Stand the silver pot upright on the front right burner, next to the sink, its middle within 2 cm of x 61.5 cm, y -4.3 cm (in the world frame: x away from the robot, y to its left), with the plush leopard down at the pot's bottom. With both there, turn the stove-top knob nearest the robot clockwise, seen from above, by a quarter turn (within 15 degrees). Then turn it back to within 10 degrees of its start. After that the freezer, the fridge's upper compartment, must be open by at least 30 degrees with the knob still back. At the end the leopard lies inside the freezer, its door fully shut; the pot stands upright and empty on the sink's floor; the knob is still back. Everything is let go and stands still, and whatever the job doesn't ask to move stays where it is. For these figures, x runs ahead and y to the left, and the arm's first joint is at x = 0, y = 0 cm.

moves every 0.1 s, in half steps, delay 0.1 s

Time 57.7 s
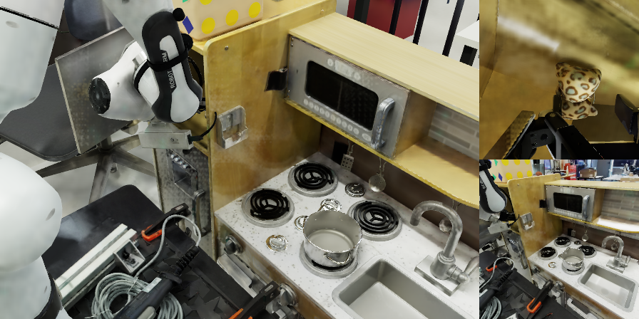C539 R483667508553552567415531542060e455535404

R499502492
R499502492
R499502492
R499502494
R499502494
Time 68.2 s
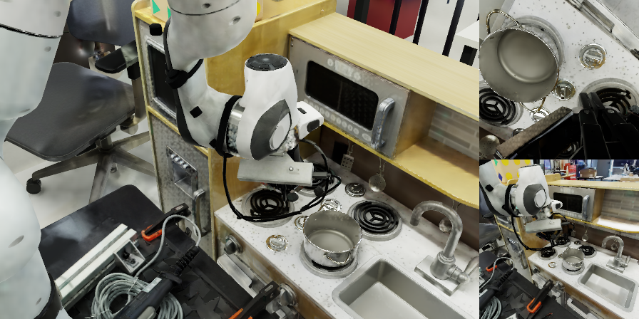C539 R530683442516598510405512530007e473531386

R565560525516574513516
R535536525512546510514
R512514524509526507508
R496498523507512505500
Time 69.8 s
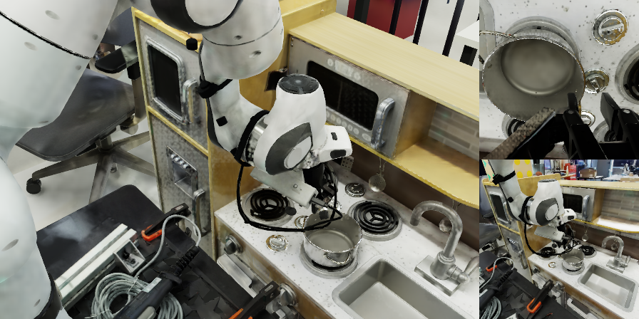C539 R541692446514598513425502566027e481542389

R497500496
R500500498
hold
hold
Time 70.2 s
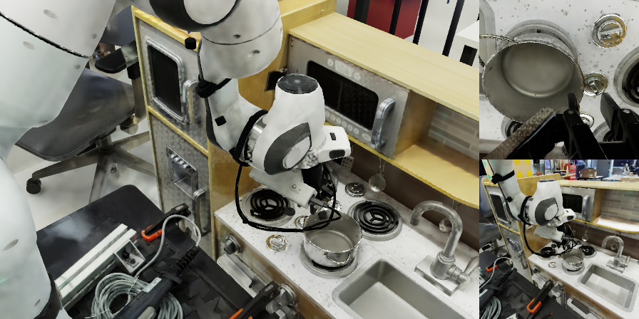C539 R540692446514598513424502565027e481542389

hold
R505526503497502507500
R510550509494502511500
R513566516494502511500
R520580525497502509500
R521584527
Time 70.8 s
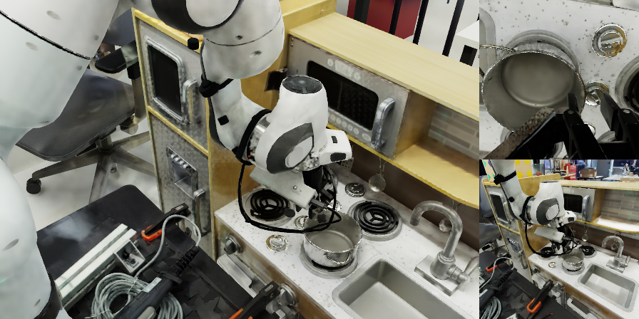C539 R539695444510599509424502566027e482543390

R521584527
R518564523
R518546523
R518530523
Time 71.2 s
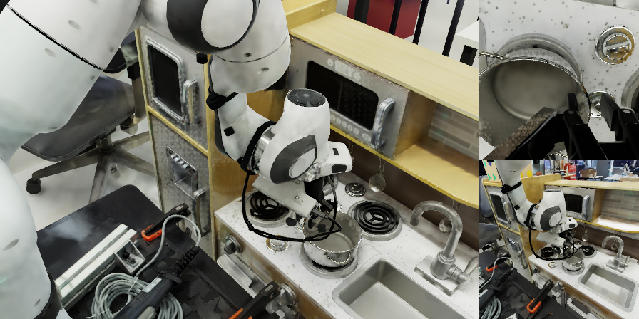C539 R540703445508599507425501566027e484550392

R516520522
R514518520504500499472
R513520518504500499472
R511520514504500501475
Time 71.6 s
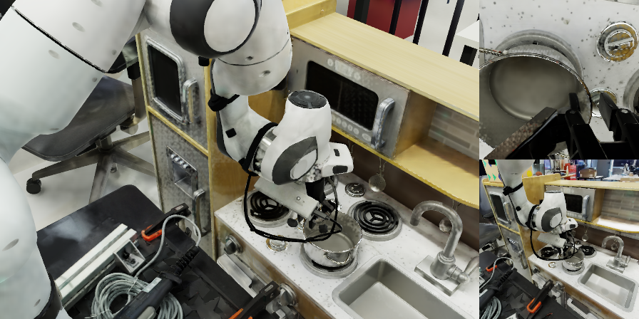C539 R541704446508599508425501566020e485551393

R508516511502500502484
R505510505502502502492
R502510498500502502493
R497512496500500502493
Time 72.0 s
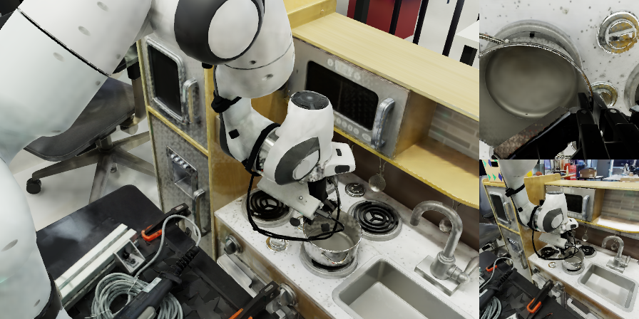C539 R542705448509599509425501566007e486553393

R497510494
R495510495
R495510495
R495510495
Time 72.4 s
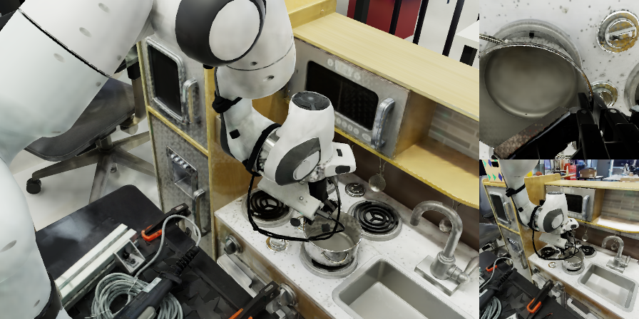C539 R542705448508599510425500566007e487553392

R502476488
R507442481498496500493
R536440439498486500493
R564438398498478500493
R586448362498470500494
R595460340498466500494
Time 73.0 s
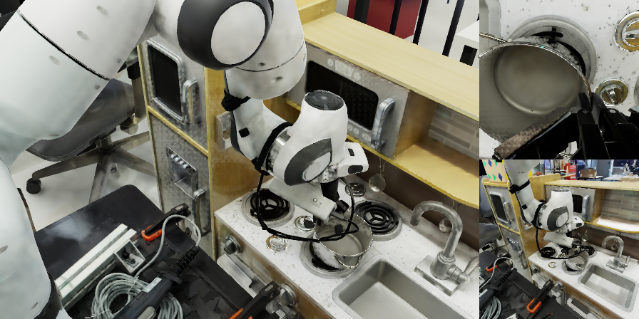C539 R549702442508599510421500561005e489551386

R594466338498464500494
R590468349498464500494
R582486371498464498494
R577506390498466498494
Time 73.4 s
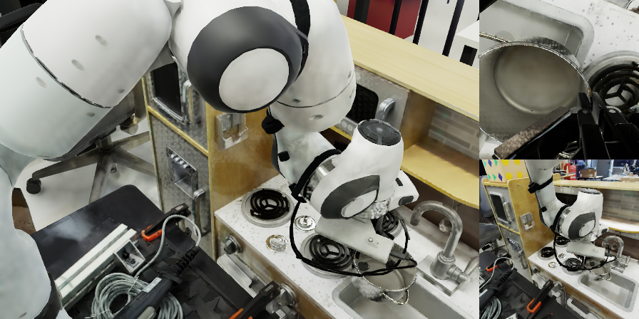C539 R565700417505599512412499548005e498551369

R550550435498476498494
R528588473498484498494
R509612503498490498494
R505620517498492498494
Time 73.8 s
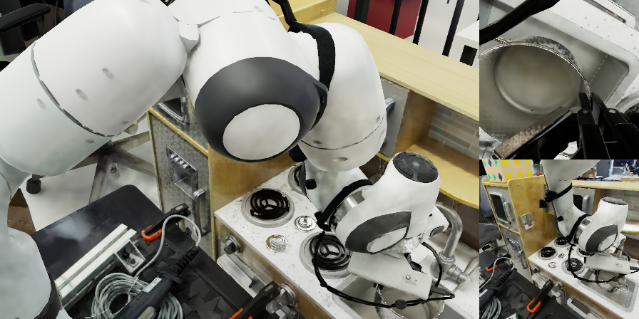C539 R572707404503599512408498539005e503557359

R511598516499494494494
R518576511497494492494
R523552506496496490494
R525538504496496490494
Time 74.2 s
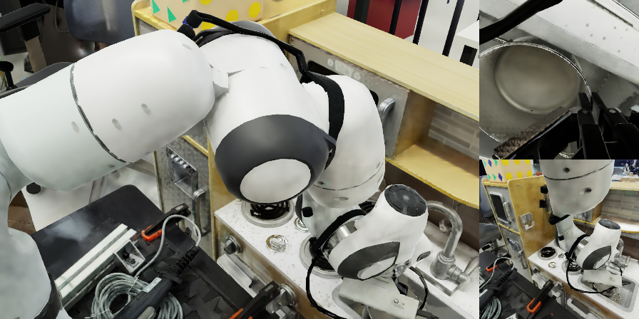C539 R570723406501599513408496538006e507571360

R518522501495496493494
R512518498495496493494
R506514497495496495493
R504512497493496495493
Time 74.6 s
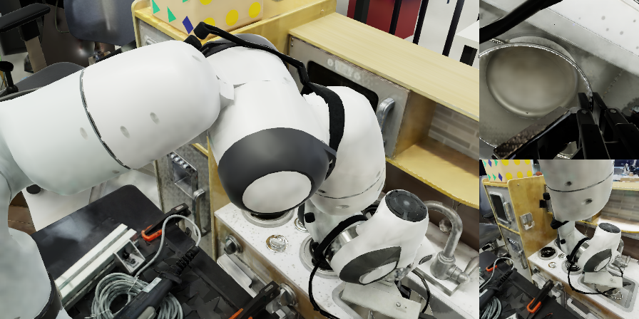C539 R573725406503599514408497538006e507574361

R501510496493496495493
R501510496493494495493
R501510496495496495493
R501510496495496497493
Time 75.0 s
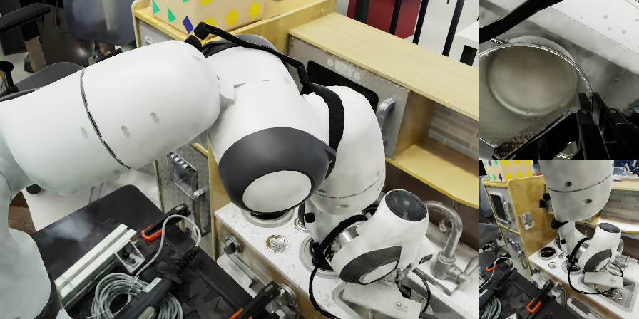C539 R573725406503599513407498538006e507574361

R500510498495498497493
R500508498
R500508498
R498508498
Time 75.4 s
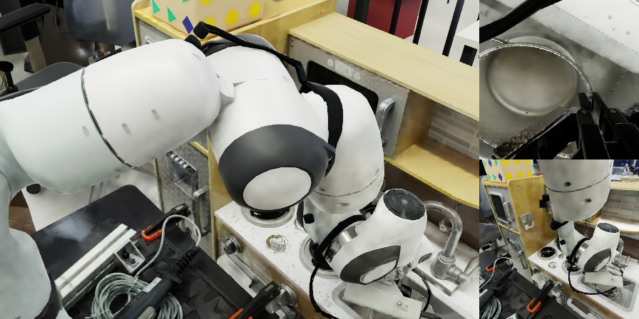C539 R573726406504599512407499536006e507574362

R498508498
R498508498
R498508498
R498506498
R498506498
R498506498
R498506498
R498506498498500498525
R498506498498500498525
R498506498498500498525
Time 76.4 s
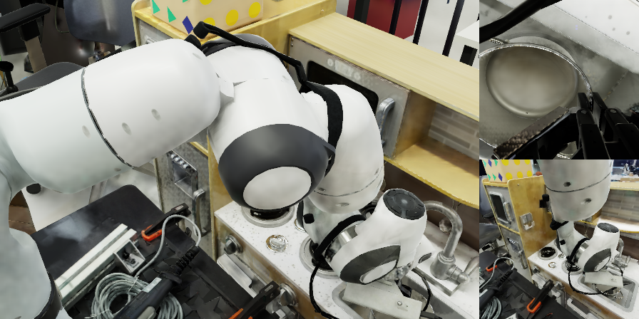C539 R573726406504599512407499536011e507575362

R504498501500502498516
R511488502500502498508
R511482502
R506484501
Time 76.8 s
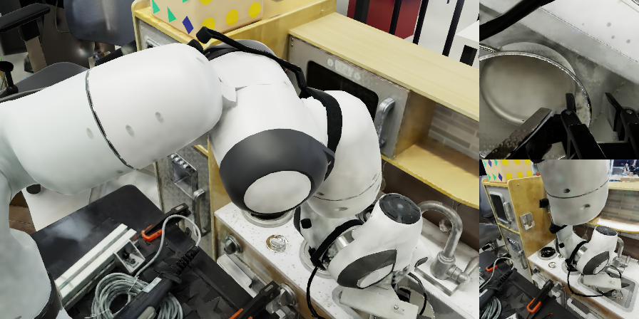C539 R572728406504599511407500536031e507576363

R500488500
R496490499
R493492497
R493492497
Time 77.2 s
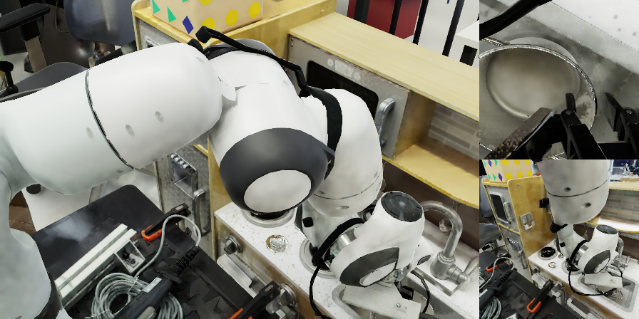C539 R574727406505599512407500537031e507576363

R491494497
R489466494
R486440490
R481404485
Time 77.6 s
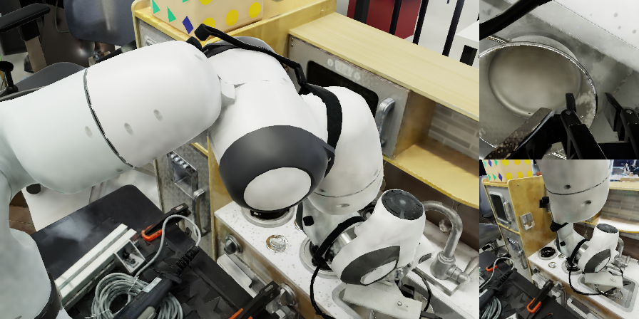C539 R574726406505599512407501536031e507574363

R476378480
R465360471
R452354470
R446370471
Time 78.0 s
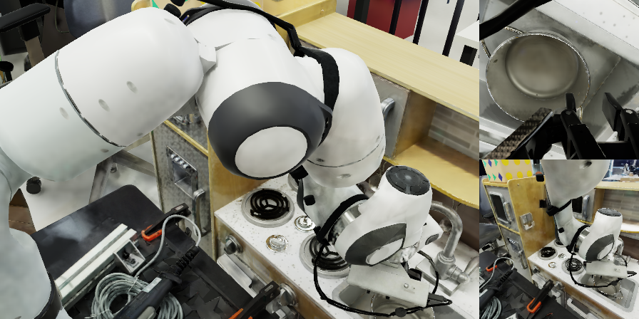C539 R574711405506599511407502536031e504562361

R447388474
R456428481
R466462490
R475486496
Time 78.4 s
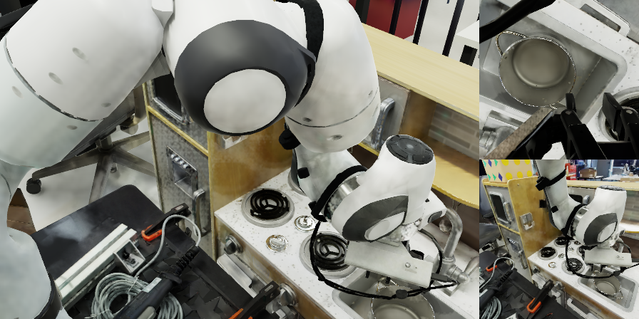C539 R570695402506599510407502536031e498547358

R482498499
R488502502
R494500503
hold
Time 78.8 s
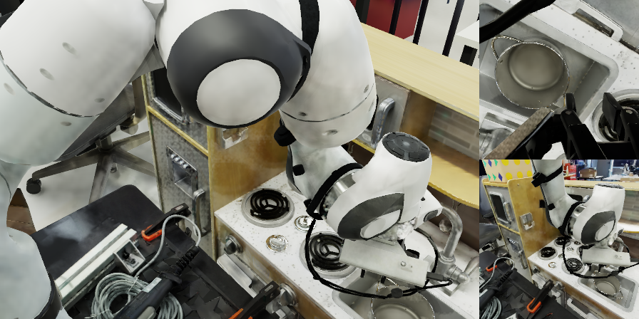C539 R567694401505599510407501536031e497545357

hold
hold
hold
hold
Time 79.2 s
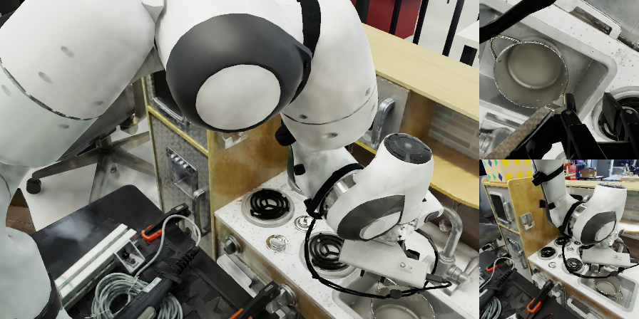C539 R567694401504599511407500537031e497545356

hold
hold
hold
hold
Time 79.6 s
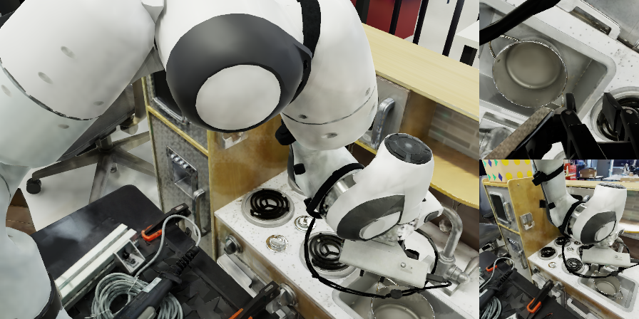C539 R567694401504599511407500536031e497545356

hold
hold
hold
hold
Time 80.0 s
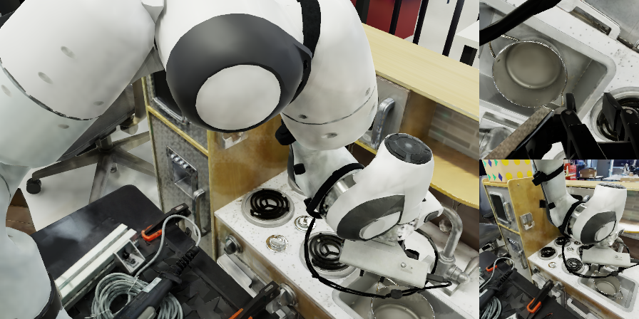C539 R567694401504599511407500536031e497545356

hold
hold
hold
hold
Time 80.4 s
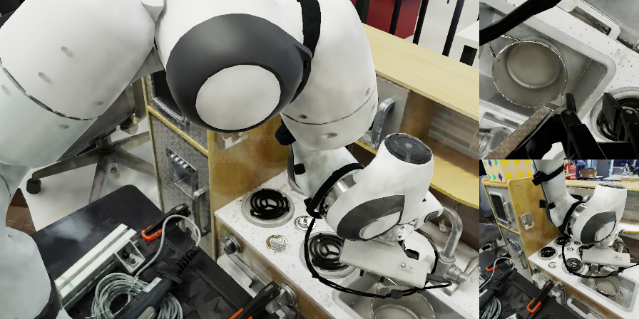C539 R567694401504599511407500536031e497545356

hold
hold
hold
hold
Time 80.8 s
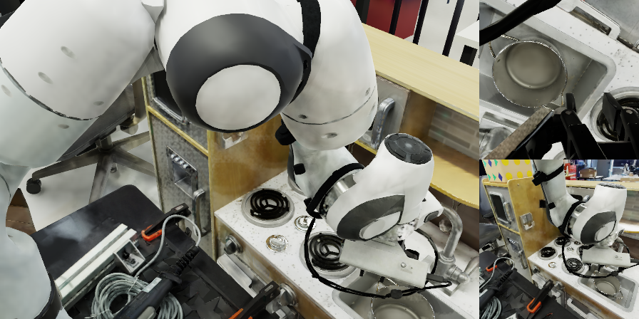C539 R567694401504599511407500536031e497545356

done
